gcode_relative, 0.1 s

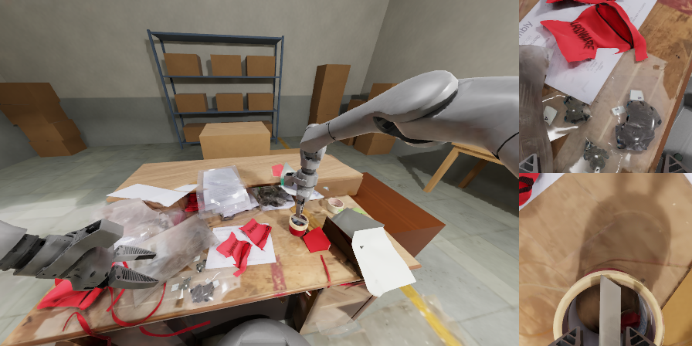R 574 -178 125, -1 1 -100, 84 -54 -1, 26. L 282 343 202, 30 -44 -85, -83 -56 0, 83. Base. Camera 48 22 679, 85 0 -52, 0 -100 0

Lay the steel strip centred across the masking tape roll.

T1 G91 G1 X2.0 Y-0.3 Z12.7 A0.0 B-0.4 C-0.1 S27.5
T2 G91 G1 X0.0 Y0.0 Z0.3 A0.0 B0.0 C0.0 S84.1
